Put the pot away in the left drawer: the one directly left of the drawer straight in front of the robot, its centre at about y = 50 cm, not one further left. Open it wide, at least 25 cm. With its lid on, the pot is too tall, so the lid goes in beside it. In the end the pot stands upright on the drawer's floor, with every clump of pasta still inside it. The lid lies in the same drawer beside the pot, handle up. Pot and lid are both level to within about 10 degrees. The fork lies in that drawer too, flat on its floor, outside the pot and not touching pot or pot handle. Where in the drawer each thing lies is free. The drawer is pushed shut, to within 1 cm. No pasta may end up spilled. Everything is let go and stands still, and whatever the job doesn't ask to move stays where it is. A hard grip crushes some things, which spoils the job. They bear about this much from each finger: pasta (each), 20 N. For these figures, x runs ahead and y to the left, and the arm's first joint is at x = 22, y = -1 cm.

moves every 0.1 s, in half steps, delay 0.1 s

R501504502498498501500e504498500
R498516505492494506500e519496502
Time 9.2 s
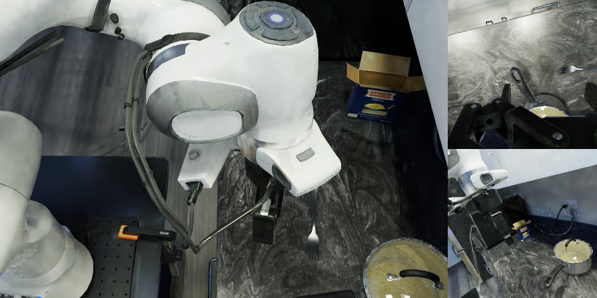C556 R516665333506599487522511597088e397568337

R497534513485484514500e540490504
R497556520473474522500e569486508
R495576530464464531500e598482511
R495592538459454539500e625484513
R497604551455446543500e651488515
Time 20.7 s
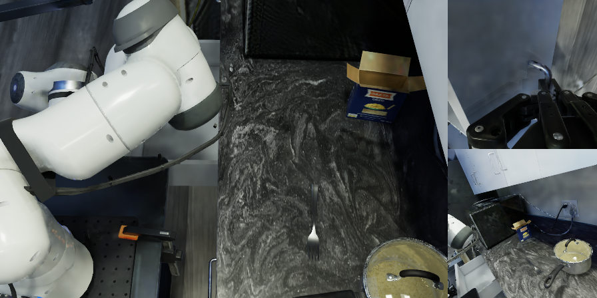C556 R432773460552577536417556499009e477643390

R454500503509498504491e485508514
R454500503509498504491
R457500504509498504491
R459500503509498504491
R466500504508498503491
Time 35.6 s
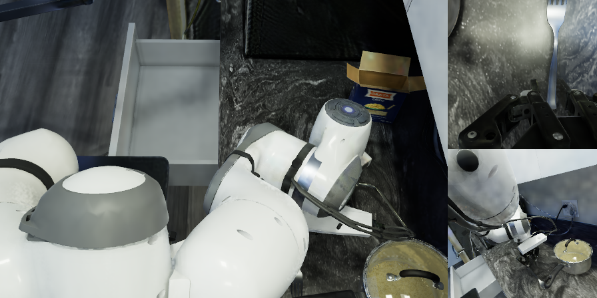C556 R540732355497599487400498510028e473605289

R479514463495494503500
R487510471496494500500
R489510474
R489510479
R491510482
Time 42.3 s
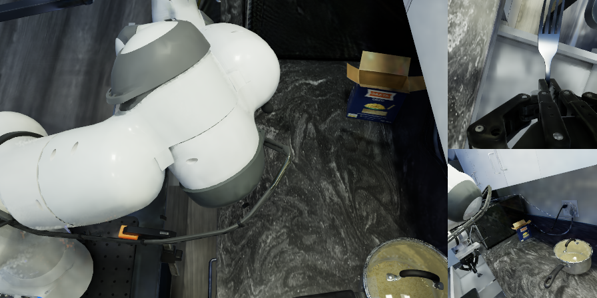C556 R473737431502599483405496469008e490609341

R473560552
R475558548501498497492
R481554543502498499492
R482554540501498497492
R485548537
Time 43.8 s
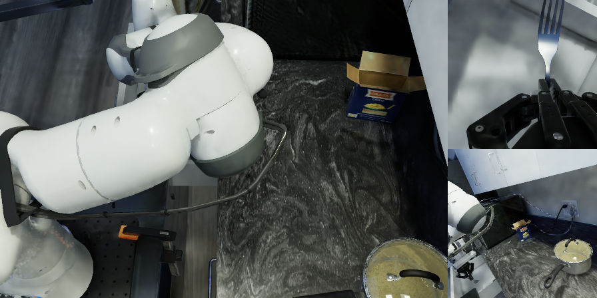C556 R463752443503599484409496459008e493623357

R502520513
R503520510
R503520510
R500518509
R499512507
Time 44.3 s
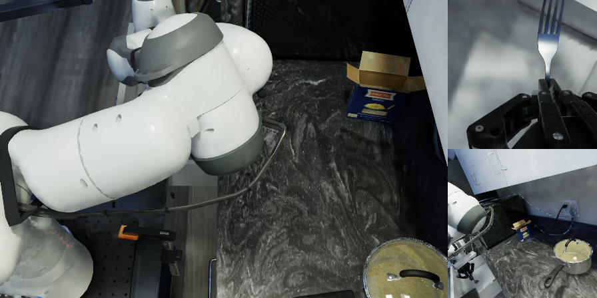C556 R463754444503599484409497459008e492623358

R498504505
hold
hold
R503498496
R501498497
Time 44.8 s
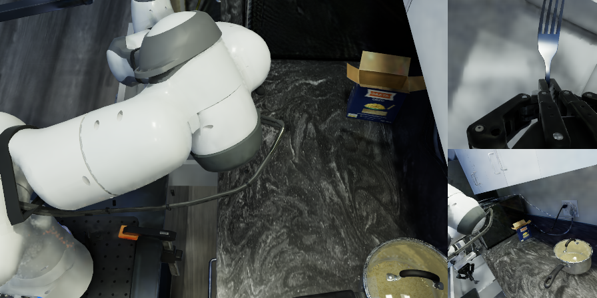C556 R463755445504599484408497460008e492625360

R501498497
R501498497
R501498497
R501498497
R501498497
R501498497
R486512494
R471526492
R460550491
R453570492
R455588496
R462592499
R474574506
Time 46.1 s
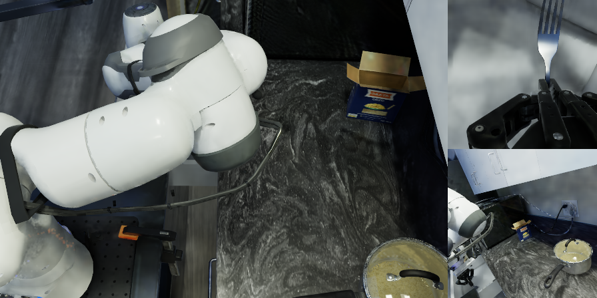C556 R457765442504599484408498460008e492630363

R483566511
R490556512
R493552513
R492548511
R492540511
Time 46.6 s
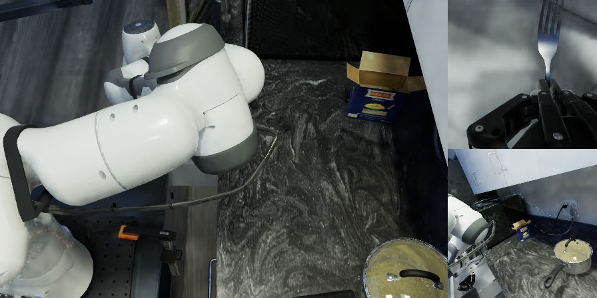C556 R456775442504599484408497460008e492637367

R491534509
R493530508
R493530508
R495530507
R493530508
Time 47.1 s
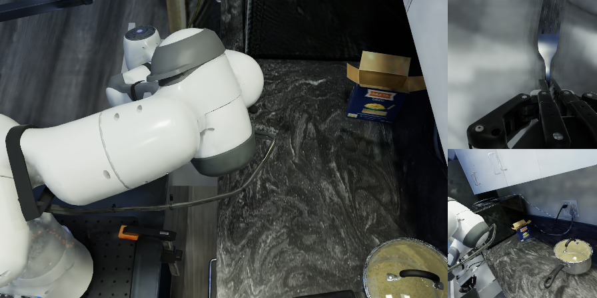C556 R455779442504599484408497460008e492640368

R493526508
R492520506
R494514505
R494512505
R494510505
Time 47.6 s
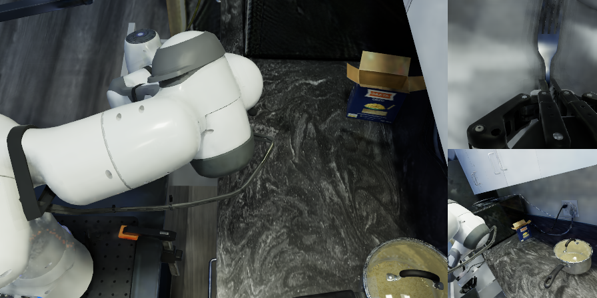C556 R455781442504599484408497460008e492642369

R494510505
R494510505
R496508504
R499504503
hold
hold
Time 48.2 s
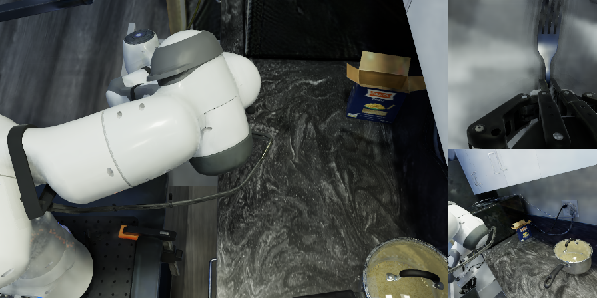C556 R454783443504599484408497460008e491643370

hold
hold
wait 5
R501498497500500500516
R501498497500500500516
R501498497500500500515
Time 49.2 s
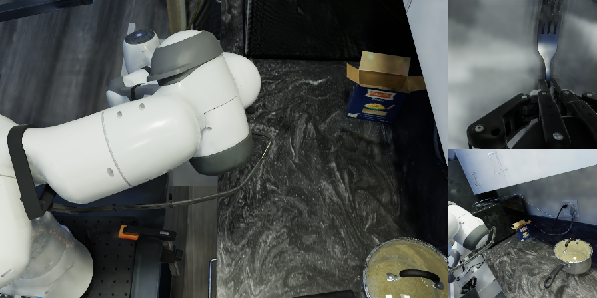C556 R454783443504599484408497460017e491643370

R501498497500500500507
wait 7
R497472504
R497446508
R499420512
R502402508
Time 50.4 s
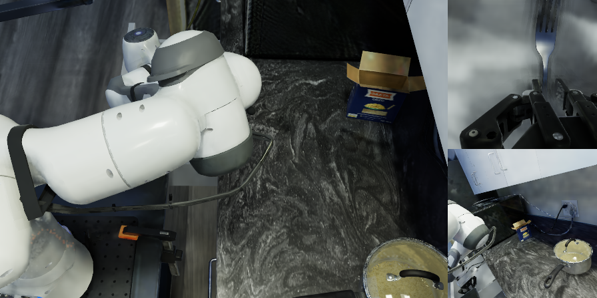C556 R454779445503599486408497460024e492640368

R515396495497506495500
R526394480498512492500
R539398467502518490500
R546400459504522489500
R559392448507530487500
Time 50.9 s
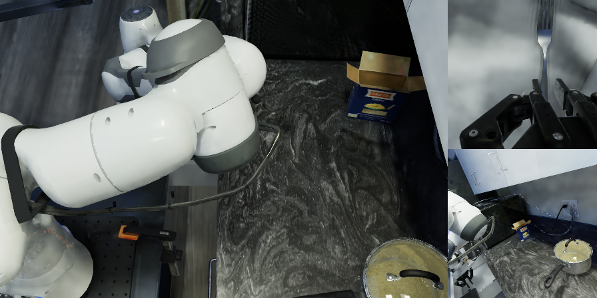C556 R458762446505599491406502467024e492628361

R569382445511536486500
R570386447511536486500
R569396450511534486500
R567412450512534487500
R567422455512534487500
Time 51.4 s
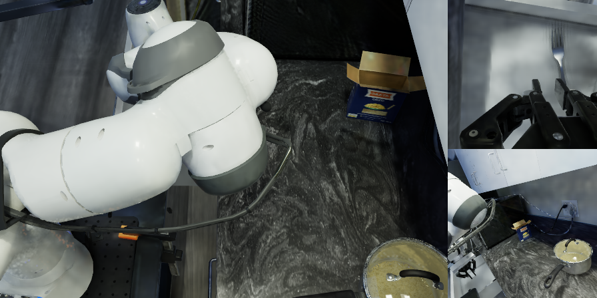C556 R470744437511599497401510488024e492614345

R572430457512534487500
R578434458512532487500
R581438461512532487500
R586440461513532487500
R588444462513532487500
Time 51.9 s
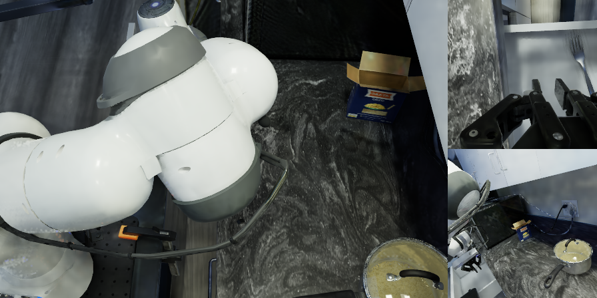C556 R483735429516599501402515509024e488604331

R591448463513532487500
R591452463513532487500e467464443
R594454464513530487500e468468446
R595456466514530488500
R595460466514530488500
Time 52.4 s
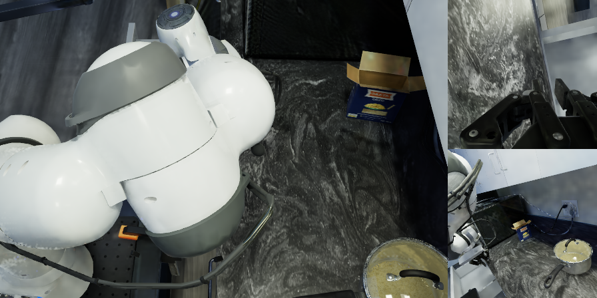C556 R499729420522597505406519529024e483599320

R597460466514532488500
R596460465513532487500
R598458464513532487500
R599456461513532487500
R601456460513532487500
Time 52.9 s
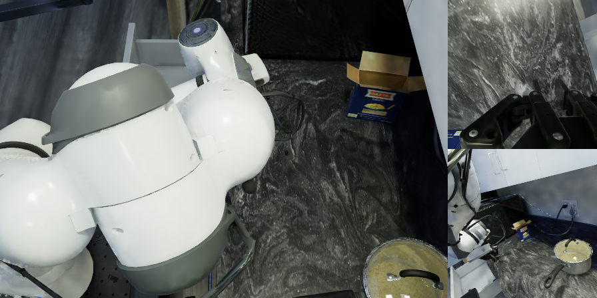C556 R514726411527596508414520548024e479597311

R602454457513532487500
R601452456513532487500
R599452452513532487500
R597450449513534487500
R596450447512534485500
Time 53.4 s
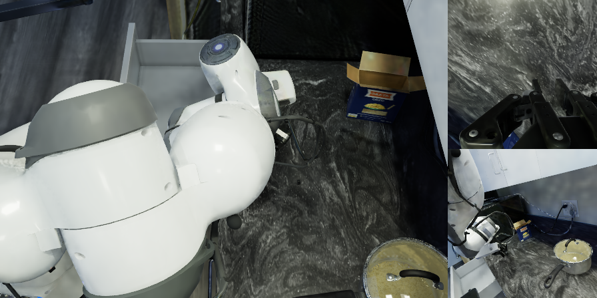C556 R528722401533594509426520565024e474595304

R595450445512534485500
R595448443512534485500
R594448441513534487500
R592446438513534487500e469488471
R591446436512534485500
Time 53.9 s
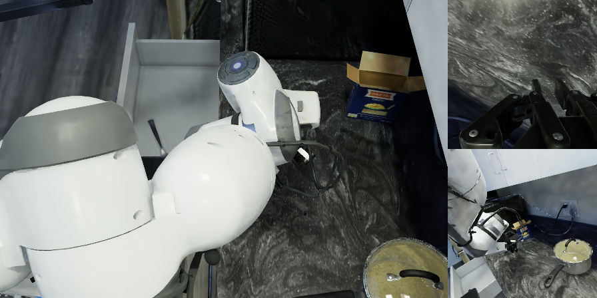C556 R541717389540591508442518580024e469593298

R590446434512534485500
R587446433513534487500
R587444433513534487500
R586444432512534485500
R587442429512534485500
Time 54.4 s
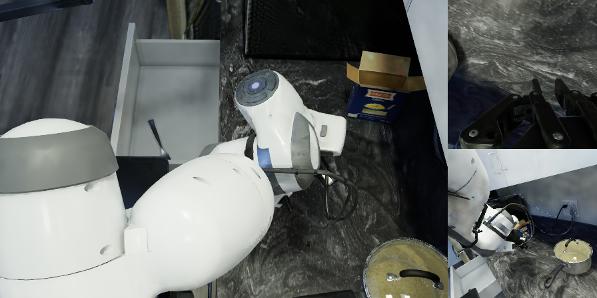C556 R552712375546589507460514591024e465593293

R586442427512534485500
R586442427512534485500
R586442425512534485500
R581442425512534485500
R577444430512530487500
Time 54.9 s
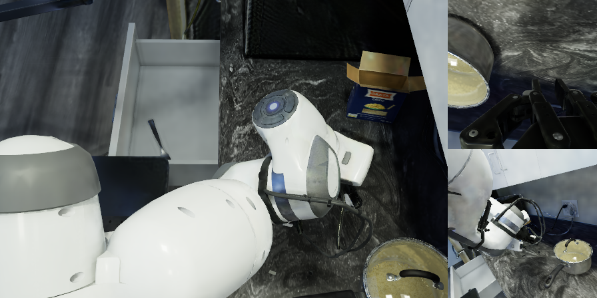C556 R563707362552586504480508598024e461593289

R566450444508524489500
R560454454508522489500
R553456462506520490500
R548460467506518490500
R546460468504516491500e494502492
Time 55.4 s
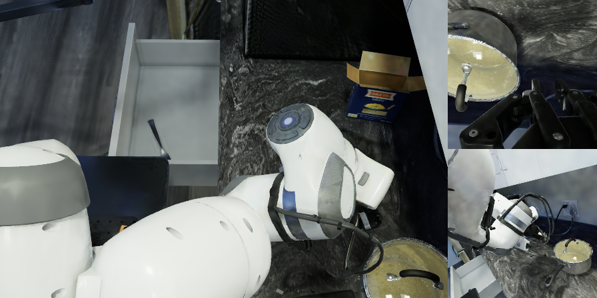C556 R569703353555584501492504600024e458593287

R544462471504514491500
R541464475504512491500
R539468476504512494500
R538470478504510494500
R538470478504510494500
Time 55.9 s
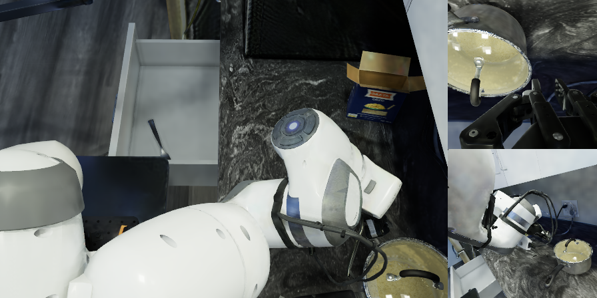C556 R572701349556583499497503600024e457593286

R536470482504510494500
R533472486504508494500
R530474489504506494500
R529476492502506495500
R529476494502506495500
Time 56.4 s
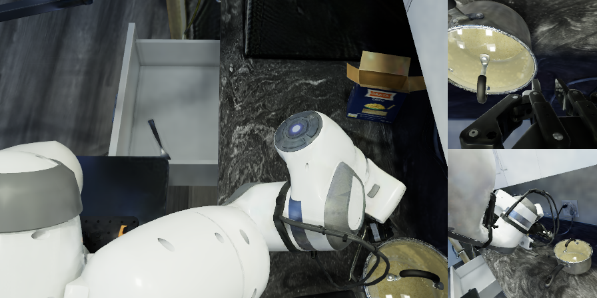C556 R573700347557582499499502600024e457593285

R529476494503504496500
R529476494502504495500
R524480495
R516488496
R508496498
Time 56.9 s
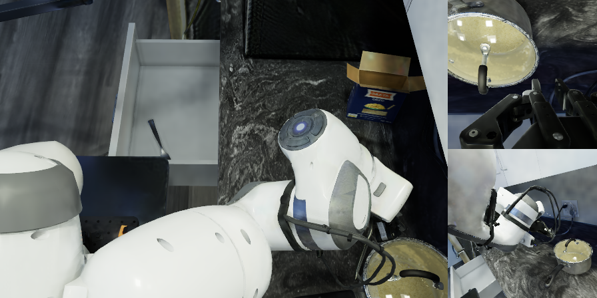C556 R576697347559581499501501600024e457593285

hold
R499504498
R497504499
hold
hold
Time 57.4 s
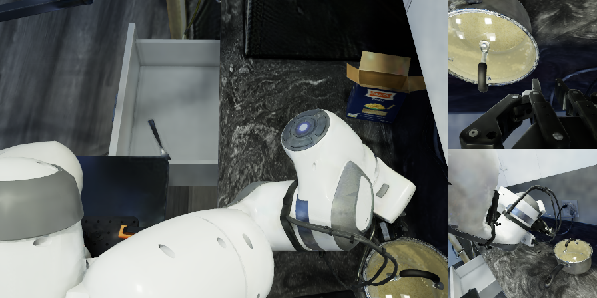C556 R577697347559581499502500600024e457594285

hold
hold
hold
R500500469498508501521
R503498440498514501521
